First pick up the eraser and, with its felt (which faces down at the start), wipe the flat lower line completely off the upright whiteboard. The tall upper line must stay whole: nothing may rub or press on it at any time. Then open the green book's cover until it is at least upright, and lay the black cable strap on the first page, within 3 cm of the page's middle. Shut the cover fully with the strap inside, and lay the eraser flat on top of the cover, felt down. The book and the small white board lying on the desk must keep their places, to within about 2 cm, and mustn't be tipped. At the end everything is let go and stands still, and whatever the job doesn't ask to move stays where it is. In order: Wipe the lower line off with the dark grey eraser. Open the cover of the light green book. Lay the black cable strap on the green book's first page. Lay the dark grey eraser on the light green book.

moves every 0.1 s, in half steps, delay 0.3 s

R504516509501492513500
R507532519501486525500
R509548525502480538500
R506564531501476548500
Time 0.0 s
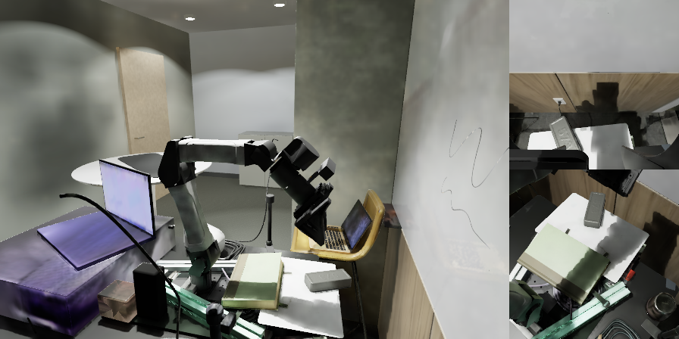C514 R545585413571567478470501405074

R497572532502474552500
R491570531501474554500
R489566530501474554500
R488564530501472554500
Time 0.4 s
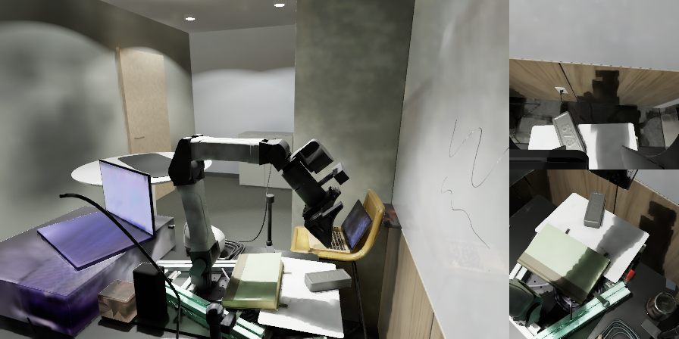C514 R550589416563576484478498402074

R487564532501472554500
R483562531501472554500
R483562531501474554500
R484560529499474554500
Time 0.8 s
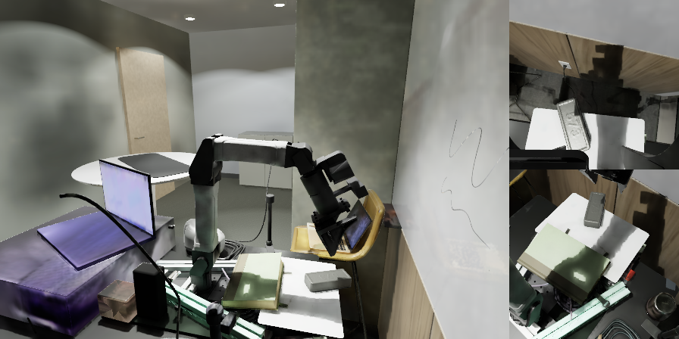C514 R552598420546589492492495400074

R482556526501474550500
R481550522500476546500
R479540517499480541500
R479526509500486531500
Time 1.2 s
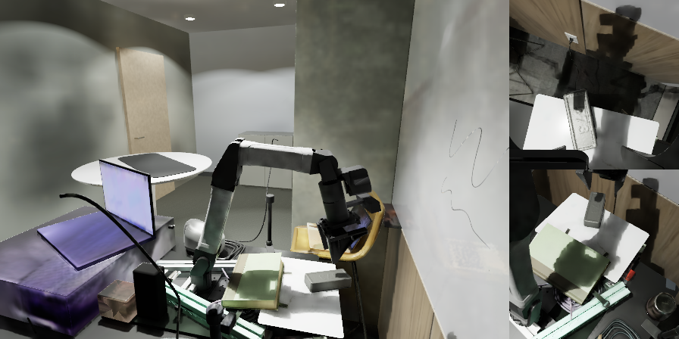C514 R554606425526597498506496400074

R481522507499488527500
R481522507499490525500
R485524508499488525500
R487528509499488525500
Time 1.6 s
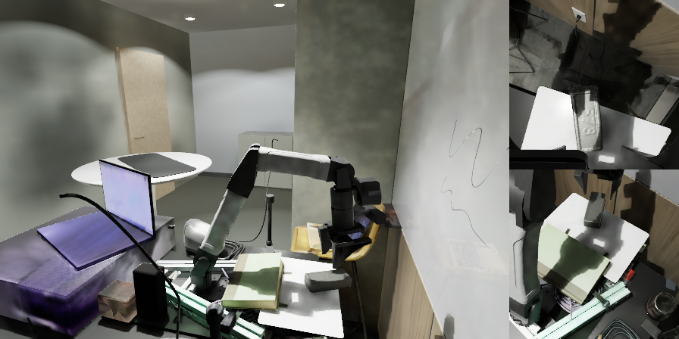C514 R554611428511599500515498401074

R487528509499488525500
R490526507499490525500
R488520505499492518500
R487516503498494514500
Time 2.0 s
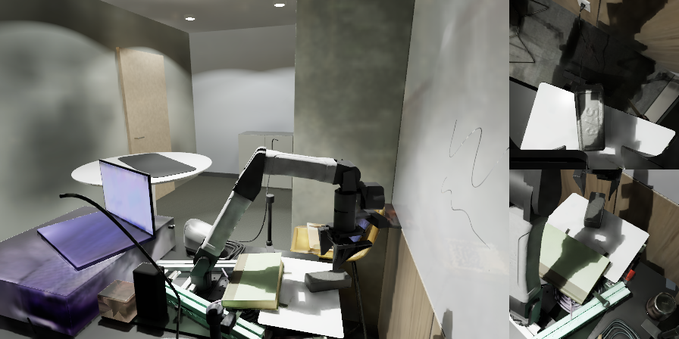C514 R554613430503600500519500402074

R484510500499496512500
R486510498499496512500
R486510498497496510500
R488510499497496510500
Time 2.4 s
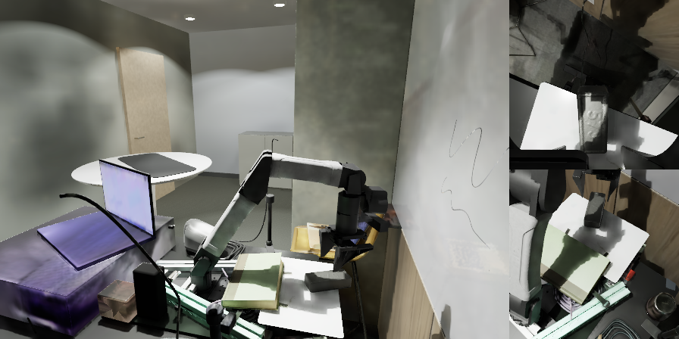C514 R555615430499600501521501402074

R492512500498496508500
R492512500500498508500
R496508501
R496504499
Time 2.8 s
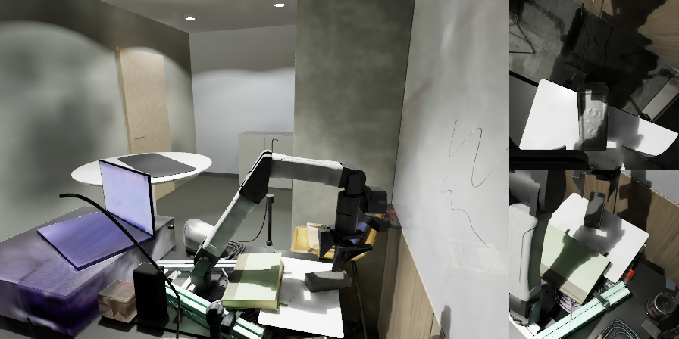C514 R554615430497600500522501402074

hold
hold
hold
hold
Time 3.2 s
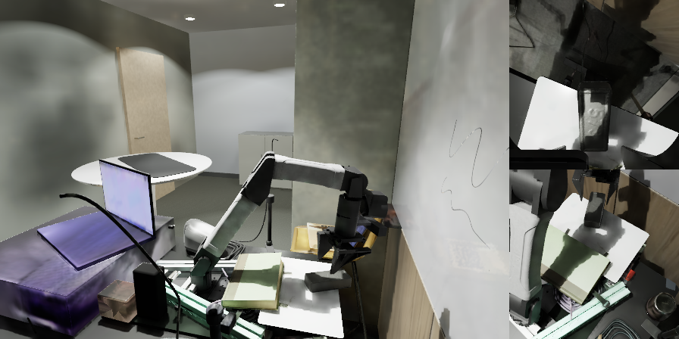C514 R553617430493600500523502403074

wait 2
R502520499499498504500
R502536499498498508500
R502550499497498512500
R502548499497498510500
R502544501497498510500
R504536501498496508500
R506534502496496505500
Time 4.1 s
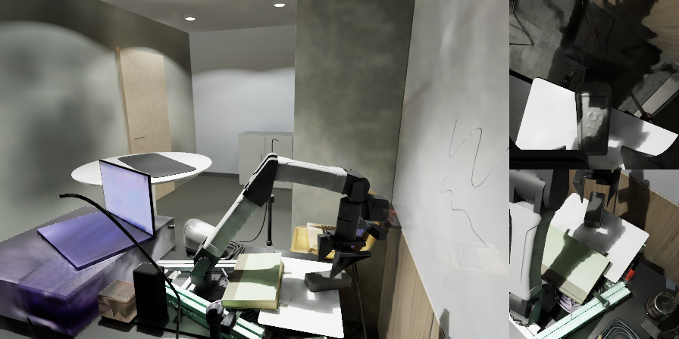C514 R553620430490599499523502403074

R506534502498496506500
R506532502498498506500
R504530501498498506500
R504530501498498506500
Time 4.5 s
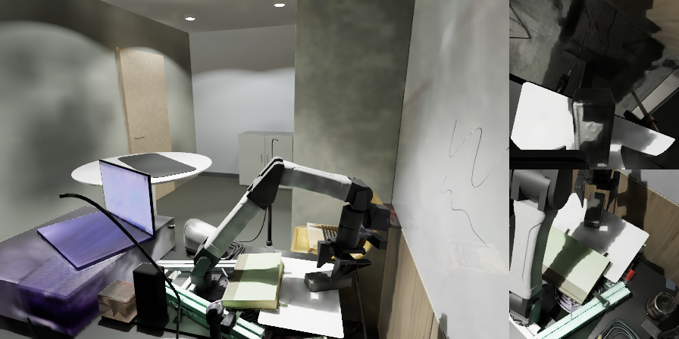C514 R553625430486599498524502403074

R506526502
R506520502
R506516502
R503512503
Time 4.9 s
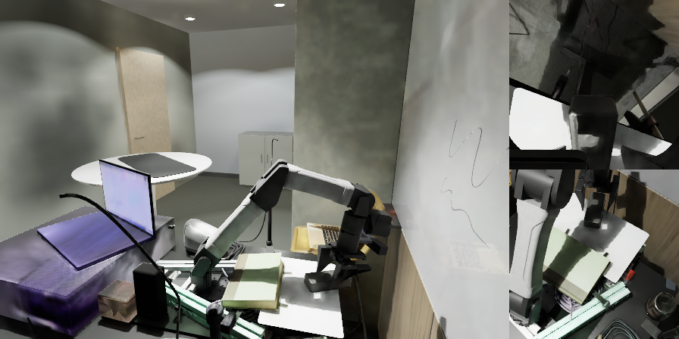C514 R553628430483598497524502403074

R503512503
R503512503
R501510502
R499508502
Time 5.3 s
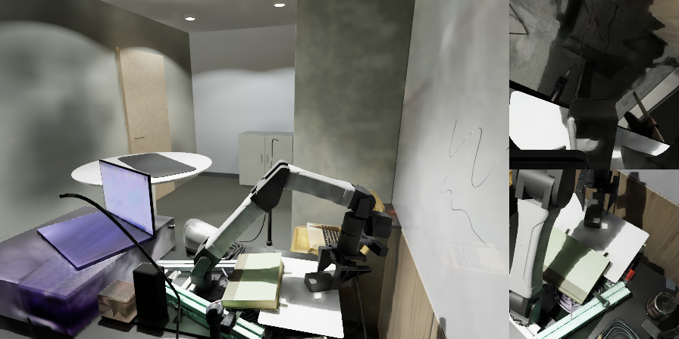C514 R553629430483598497525502403074

R500504500
hold
hold
hold
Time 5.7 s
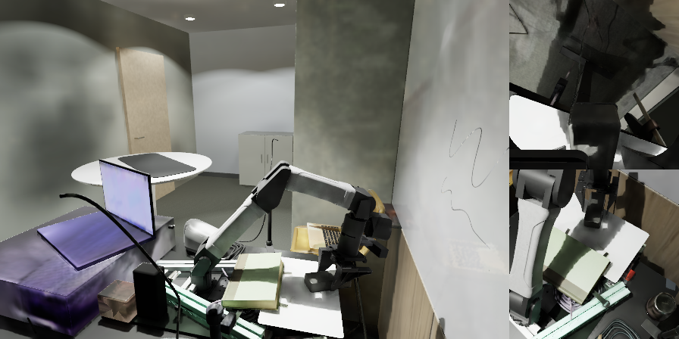C514 R553630430482598497525502403074

R500500500500500500460
R500500500500500500460
R500500500500500500469
R500500500500500500486
R500500500500500500486
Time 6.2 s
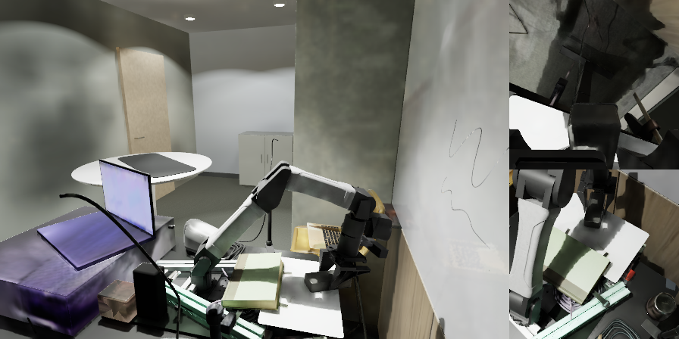C514 R553630430482598497525502403053

R500500500500500500486
R506464502504502487490
R511426505508502471490
R526404511516510459490
R538384519522516450490
R552392523527524449490
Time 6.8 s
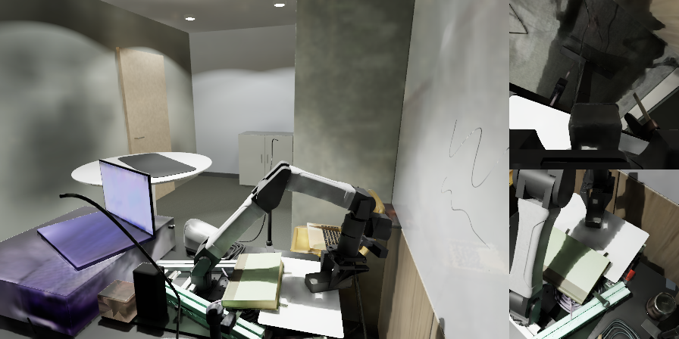C514 R553630430483598497525501403045

R559410525532530453490
R564426530535536458490
R565430535535538462490
R567426535538538461490
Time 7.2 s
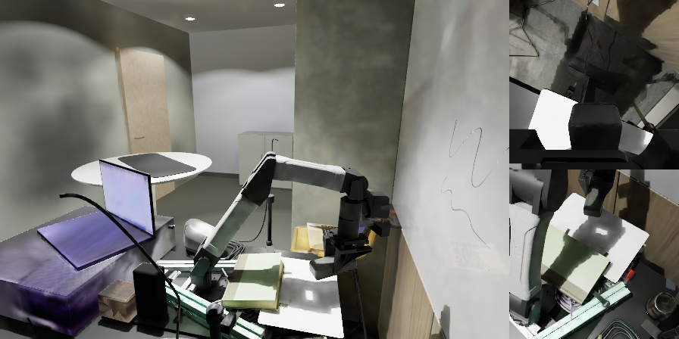C514 R558618432501600505521505402045

R569422536539540459490
R567422535538540461490
R567416533539540459490
R569410534539540459490
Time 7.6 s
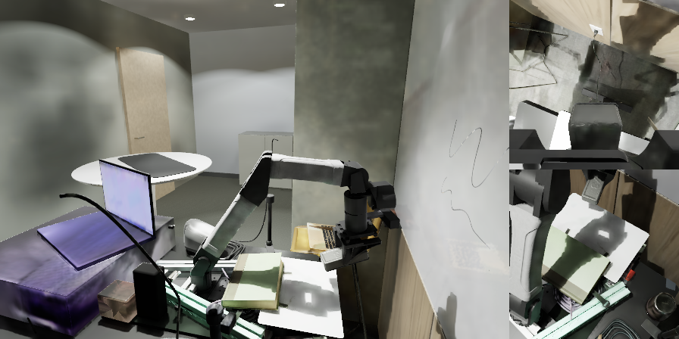C514 R566613436517597518506517402045

R569410534539540457490
R567412533539540459490
R566414533540538459490
R569412530540538459490
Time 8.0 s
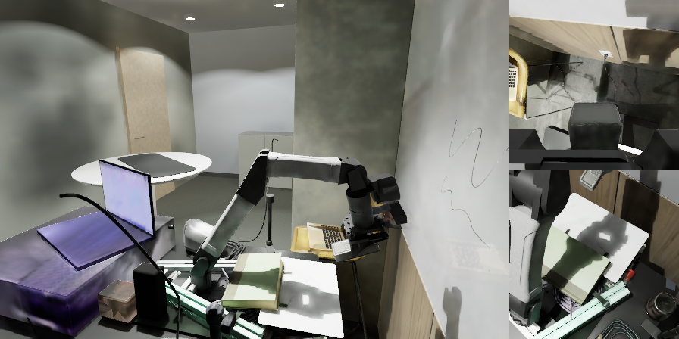C514 R575608440535590527492532406045

R569408528539538459490
R570404526539538457490
R570400526539538457490
R569396528540538455490
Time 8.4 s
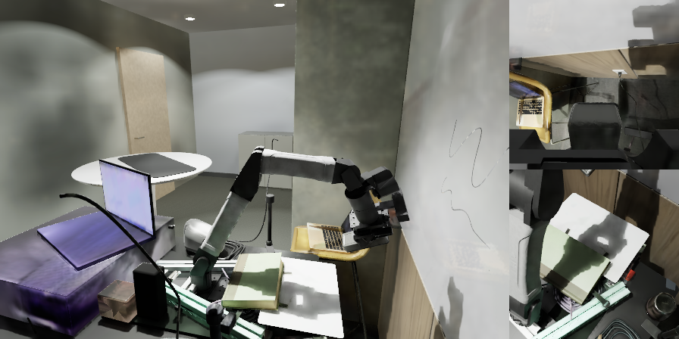C514 R584603444552579533480548415045

R571394528540538455490
R569392528538538454490
R569390530538538454490
R568388525536538454490
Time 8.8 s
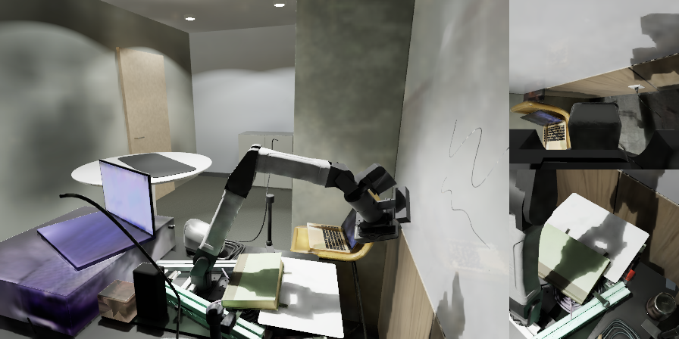C514 R593598446568566532473564428045

R565386520538540454490
R564384518538540454490
R562382515538540454490
R560380515538540453490
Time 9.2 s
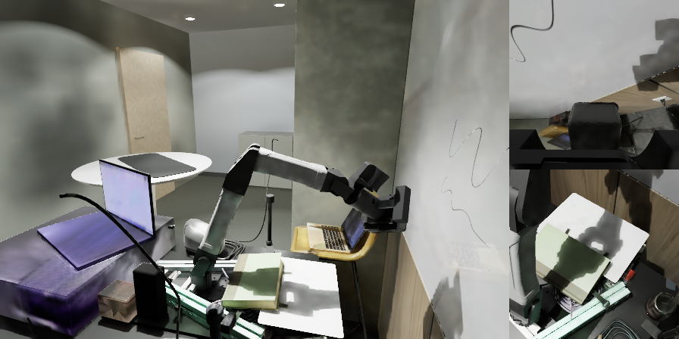C514 R602593451582550528471578444045

R561386513538540454490
R559396512539540457490
R559410510539540459490
R560424507540540461490
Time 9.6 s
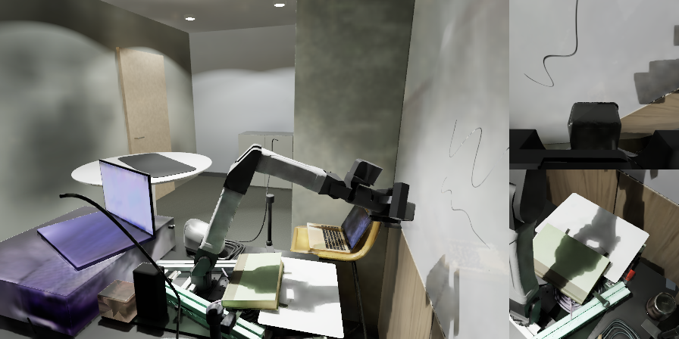C514 R611584456593532519477589461045

R561430505539540463490
R562422503539542463490
R560404502540542459490
R539406494531532463490
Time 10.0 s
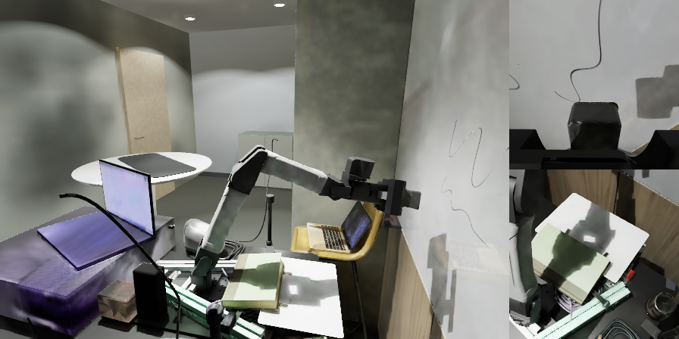C514 R620577460599515505486597478045

R518420488523520471490
R503440480516512482490
R502452480510508486490
R500458484508506488490
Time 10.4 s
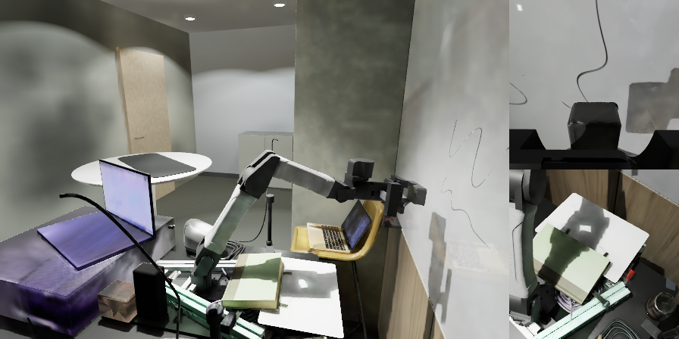C514 R628572464600504491496600493045

R501458488507504490490
R501462490505502489490
R500470492504500493490
R499486496
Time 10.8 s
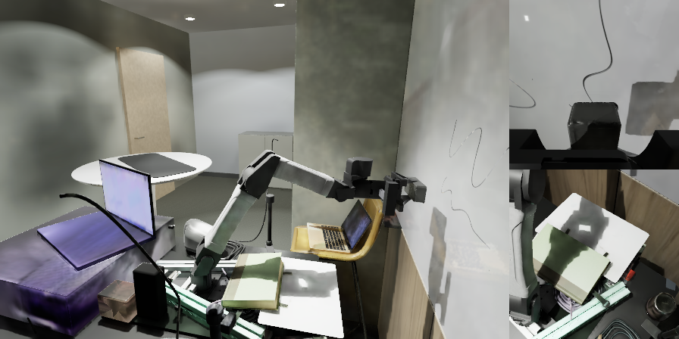C514 R628570463599501487499600496045

hold
R496500505
R498500506
R498500506
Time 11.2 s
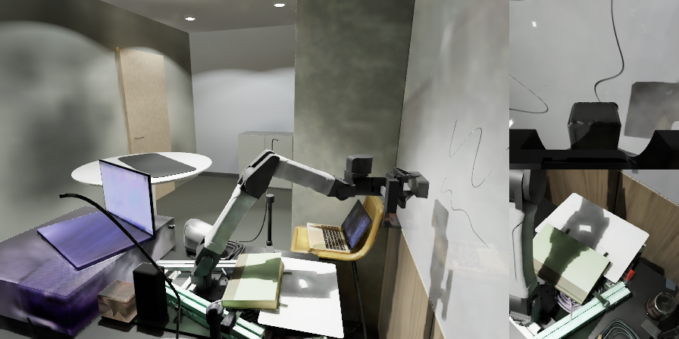C514 R629566461599497486503600498045

R498500506
R497500503
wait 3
R518498497
R538498492
R556496486500496500490
R566518481499496504490
R569546478499496512490
R569560482498498516490
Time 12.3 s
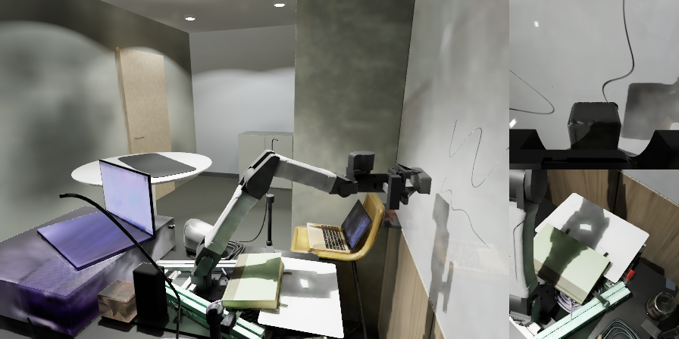C514 R631561462599494486506600499045

R557560491498498516490
R545554496498498514490
R527550493499498512490
R516546488499498510490
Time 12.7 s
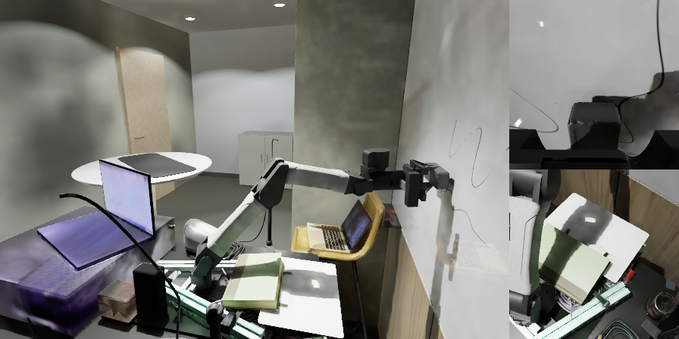C514 R641558458599492487508600499045

R508552471500498508490
R502558455500500506490
R493568429500500508490
R485572404500502508490
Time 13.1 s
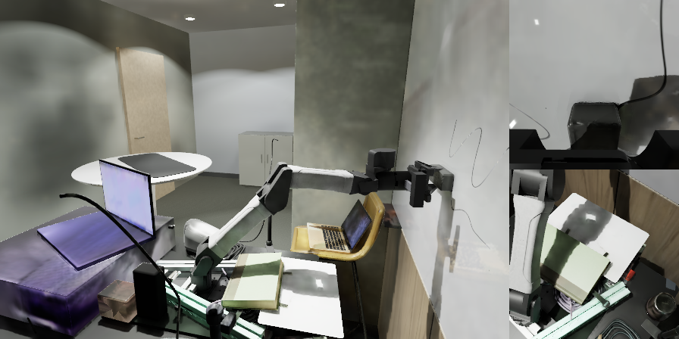C514 R643559458599494488506600499045

R489556412500504506490
R486538401501508502490
R481526389500510500490
R482524387500512500490
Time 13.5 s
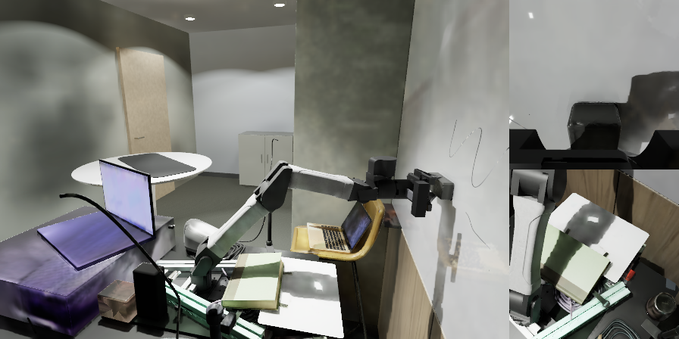C514 R641565455600496492504600498045

R479518376500514500490
R476510369501514498490
R476510371501516498490
R473506359501518498490
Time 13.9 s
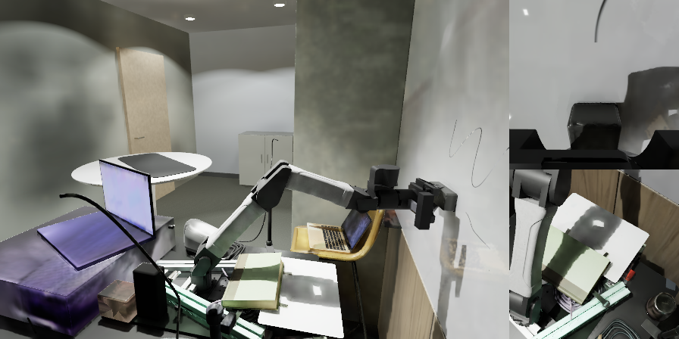C514 R639570448600498496502600499045

R473506351501520498490
R473506358501520498490
R473506351501522498490
R471508344501522498490
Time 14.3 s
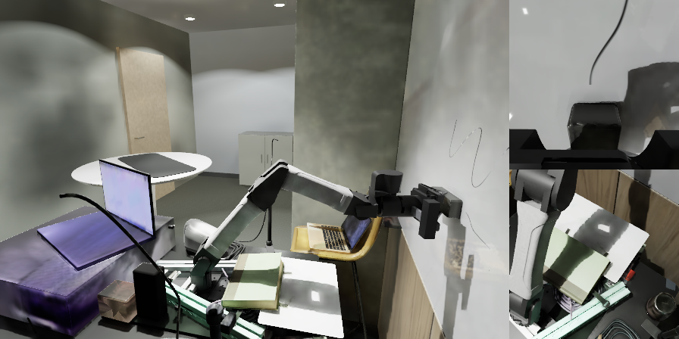C514 R635571437600498499502600499045

R474508349502524499490
R471510342502524499490
R469510338502526499490
R471510351502526499490
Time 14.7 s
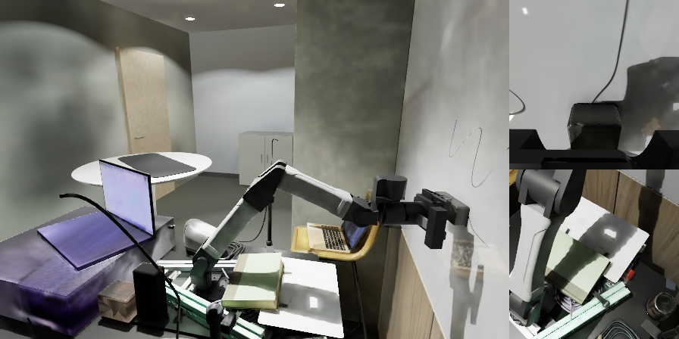C514 R632571428600498501502600498045

R470512346502526499490
R468514354502522499490
R473514380502518499490
R473516395501512498490
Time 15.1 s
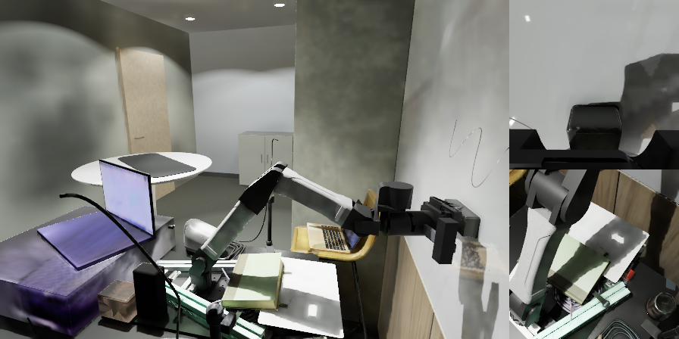C514 R628571411600498498502600499045

R477516411501508498490
R457520440502506501490
R436524463501502502490
R426526490501500504490
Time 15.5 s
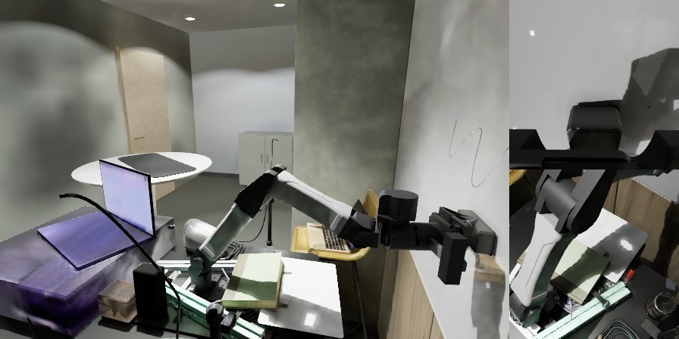C514 R622571393600498491502600499045

R420516519496492513490
R419496536491486518490
R434484536489484516490
R435504538489482526490
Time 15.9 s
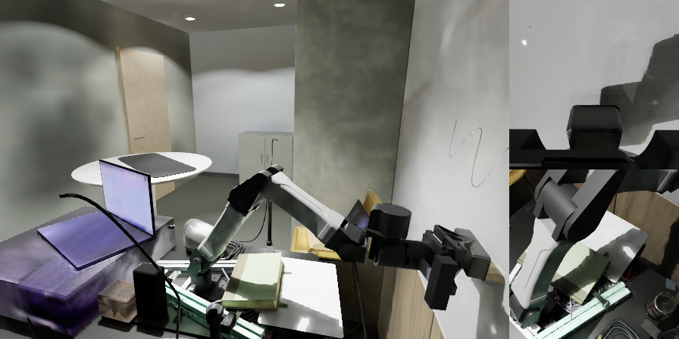C514 R615579385599504487497600502045

R435540538491480539490
R430574543493478554490
R424588547493478560490
R422586549493478562490
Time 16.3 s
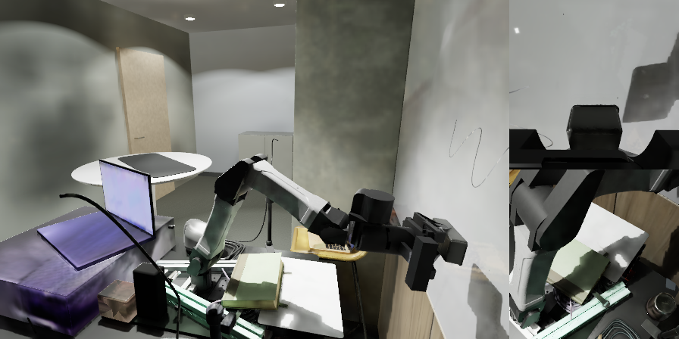C514 R605574390599508493491600498045

R420574550493476560490
R418558550492476558490
R415550553491474556490
R412552554491474556490
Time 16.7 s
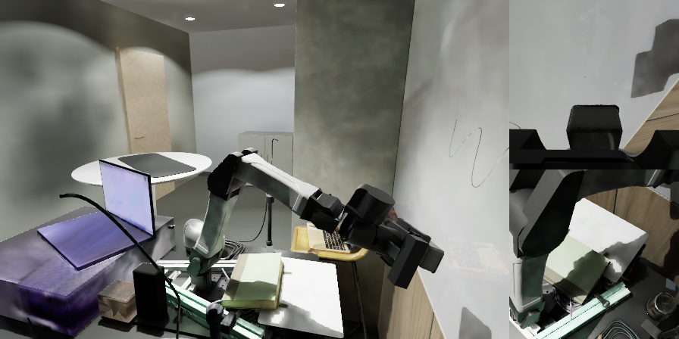C514 R594584396593537503464593492044

R410554554491474556490
R410558554490476557490
R410560554490476559490
R411564550490476559490
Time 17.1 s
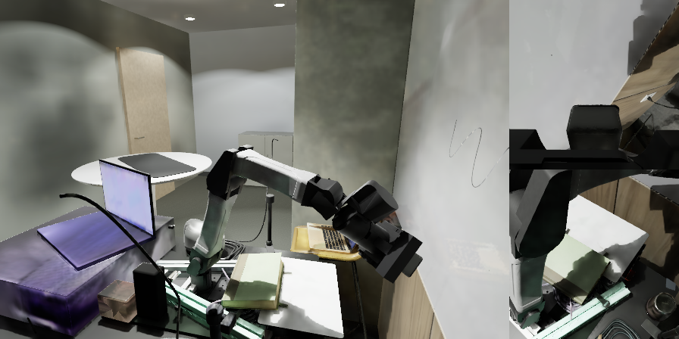C514 R584591402580559511443580484044

R410568546491476562490
R411576544490476564490
R410582541492476566490
R408582541492476566490
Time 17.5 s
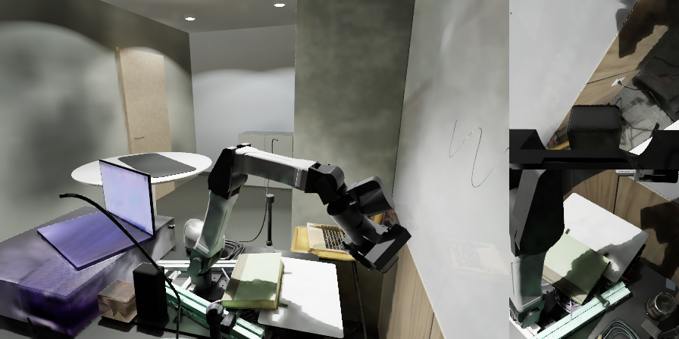C514 R573595410562577516428564473044

R408576539490476564490
R411568535491478562490
R413564536489478561490
R419570531492478560490
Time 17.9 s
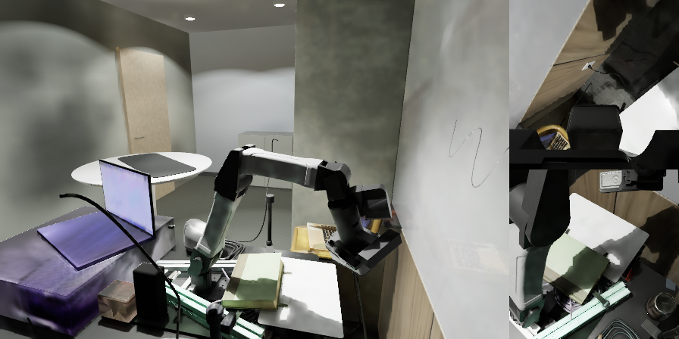C514 R562603417537591519417541462044

R424576527495478557490
R439566518496482545490
R452570507500488535490
R463566504503490526490
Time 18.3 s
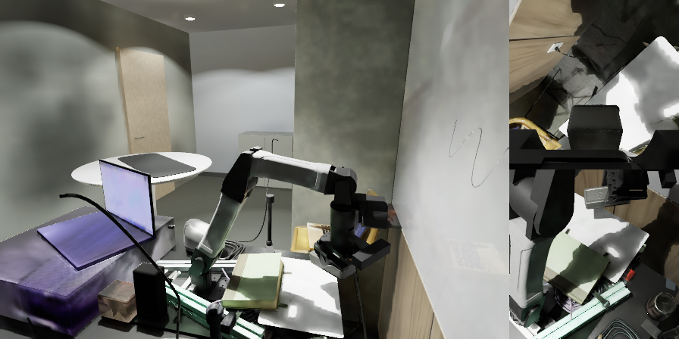C514 R552610424509598518414517452045

R475566501504492522490
R481564501505494518490
R488554499503494513490
R490548497502494509490
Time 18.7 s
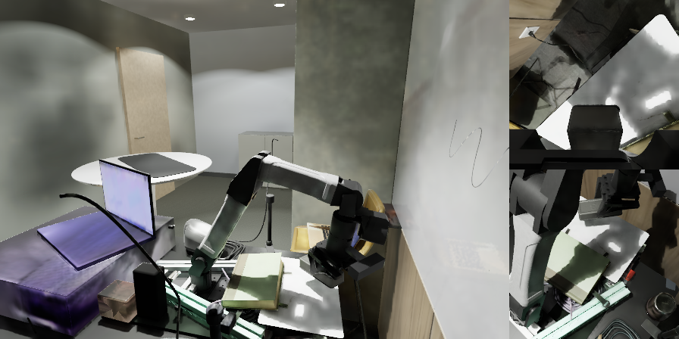C514 R546617426495598519415506448045

R492544498502496507490
R494544498501496504490
R494546498502496507490
R494546498502496507490
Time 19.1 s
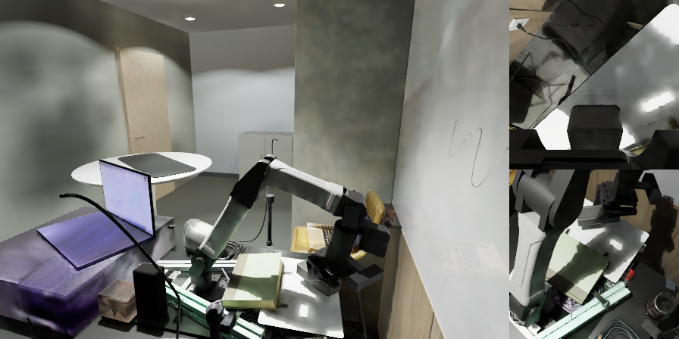C514 R545622427489597521415502447045

R496542499503496505490
R494536500503496505490
R494528500503496505490
R494526500503496505490
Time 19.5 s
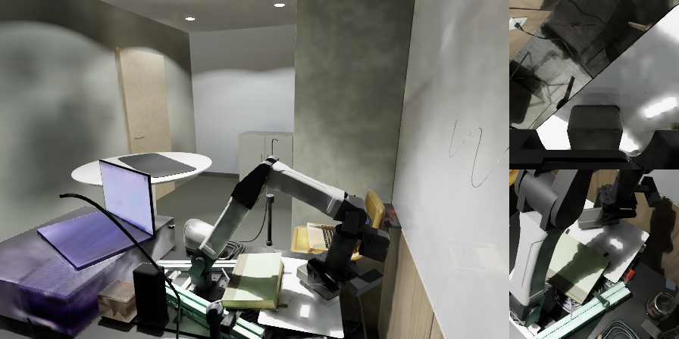C514 R545626426488597521415501447045

R493526502503496505490
R493524502503498505490
R493522502
R496512501
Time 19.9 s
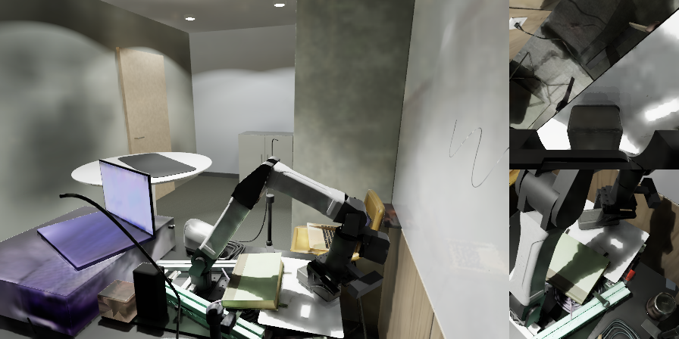C514 R545627426488597521416501446045

R500504500
hold
hold
R500496500500500500531
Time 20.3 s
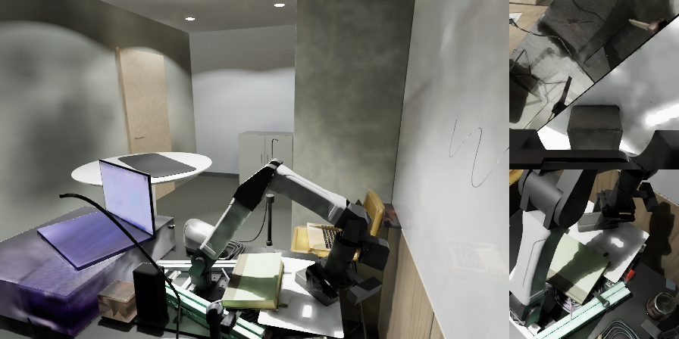C514 R544629427486596522416500446045

R500492500500500500531
R500462500493492496525
R501432498486484492500
R493418496485472487500
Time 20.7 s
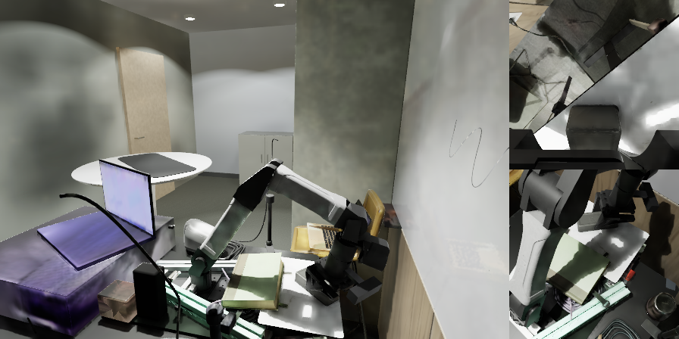C514 R544629427486596522416500445059

R482410499483460485500
R465422500487454488500
R454436500490450493500
R453454497493450496500
